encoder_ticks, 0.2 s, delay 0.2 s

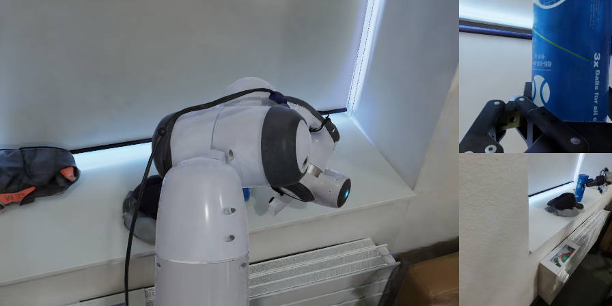R joints -6 39 -23 -109 109 105 -143, 703 -122 155, 74 62 -27, -64 76 0, 73. Camera -199 -16 913, 77 -7 -63, -10 -99 -1
1982,2486,1785,804,3292,3248,420,73

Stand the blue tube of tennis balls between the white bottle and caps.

1985,2489,1794,798,3304,3257,408,33
